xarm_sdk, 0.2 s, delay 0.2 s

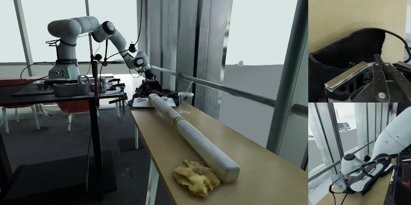R 702 349 66, 37 -1 -93, 93 -9 37, 1. Camera 258 -1316 372, 25 93 -28, 96 -26 0
arm.set_servo_cartesian([702.1, 349.4, 65.9, 158.3, -1.3, 85.1])
arm.set_gripper_position(8)

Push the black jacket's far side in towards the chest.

arm.set_servo_cartesian([673.2, 355.5, 44.7, 160.9, -1.7, 88.5])
arm.set_gripper_position(5)
